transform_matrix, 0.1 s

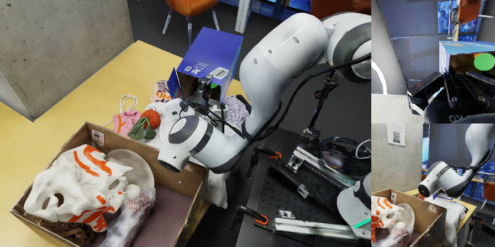R 578 -126 401, 4 -99 11, 4 -11 -99, 7. Camera 371 536 1010, 26 -57 -78, -91 -41 0
matrix: -0.998 0.037 0.043 0.578 -0.047 -0.105 -0.993 -0.126 -0.032 -0.994 0.107 0.401; gripper: 0.007

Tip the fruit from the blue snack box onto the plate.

matrix: -0.995 0.087 0.045 0.588 -0.059 -0.164 -0.985 -0.116 -0.079 -0.983 0.169 0.412; gripper: 0.000
